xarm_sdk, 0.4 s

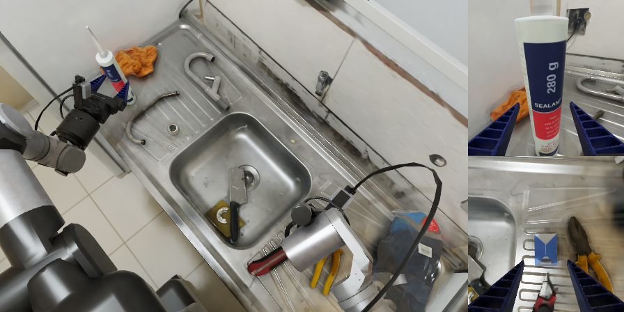R 457 -15 77, 42 5 -91, 9 -100 -1, 62. L 301 683 121, 88 46 -10, 46 -89 -1, 74. Camera 197 30 925, 24 27 -93, 75 -67 0
right.set_servo_cartesian([457.2, -15.1, 76.7, -179.6, -25.2, 5.2])
right.set_gripper_position(513)
left.set_servo_cartesian([301.5, 683.0, 120.9, -176.8, -84.5, 24.0])
left.set_gripper_position(607)

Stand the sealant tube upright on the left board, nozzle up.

right.set_gripper_position(522)
left.set_servo_cartesian([278.1, 670.8, 125.3, -177.5, -84.4, 24.8])
left.set_gripper_position(616)
